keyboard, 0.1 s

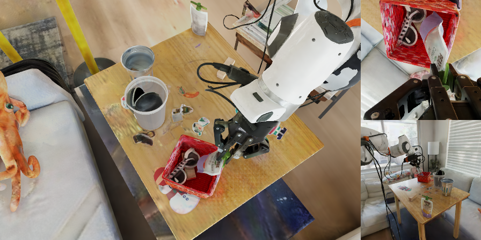R 96 613 221, -39 88 -28, 90 30 -30, 17. Camera 775, -1 89 46, 100 1 0

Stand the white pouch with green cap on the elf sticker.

> d5 r14 w6 l1 x17
